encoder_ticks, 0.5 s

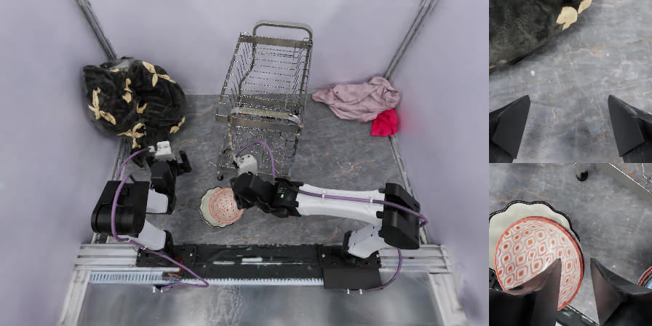R joints 71 86 61 -21 24 37, 172 53 146, 58 48 -66, 49 -85 -19, 32. L joints -2 88 12 63 -9 -4, 355 320 69, 96 13 -24, 14 -99 4, 88. Camera -168 16 955, 49 3 -87, 1 -100 -3
2855,3028,2746,1805,2319,2464,32,2029,3047,2179,2759,1944,2001,88

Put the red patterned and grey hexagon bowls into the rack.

2854,3033,2695,1872,2333,2449,32,2029,3047,2179,2759,1944,2001,88
